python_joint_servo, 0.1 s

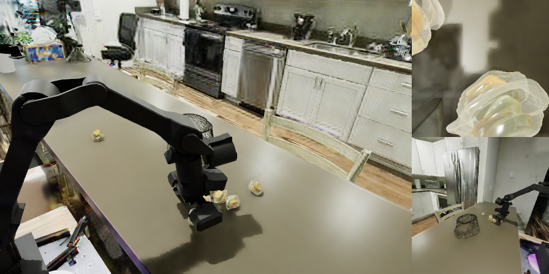R joints -22 118 83 -48 0 -6, 381 -152 19, 12 -5 -99, -28 -96 1, 55. Camera 59 -506 517, 60 63 -49, 74 -67 5
arm.servo_j([-0.380, 2.060, 1.457, -0.836, 0.002, -0.102])
arm.gripper.move(0.055)

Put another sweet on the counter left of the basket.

arm.servo_j([-0.380, 2.062, 1.451, -0.828, 0.002, -0.102])
arm.gripper.move(0.050)
